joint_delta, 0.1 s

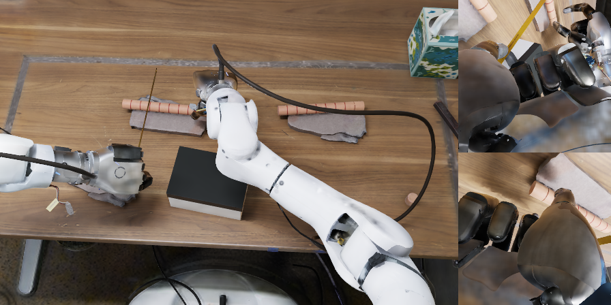R joints -13 -17 -62 -88 -39 -46 22, 632 49 63, 1 21 -98, -99 12 2, 46, tips -24 -139 242, -22 -194 243, -3 -143 149, 20 -139 146, 38 -145 136. L joints 41 77 31 -122 83 -40 16, 432 163 110, 47 -3 -88, 13 -99 10, 0, tips -15 155 233, -17 162 232, -4 148 149, 15 150 144, 34 154 132. Camera -6 -53 1114, 44 2 -90, 5 -100 0

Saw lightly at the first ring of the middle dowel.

R502553492562497495470503t500500500i500500500 L538566488536534540604500t500500500i500500500m500500500
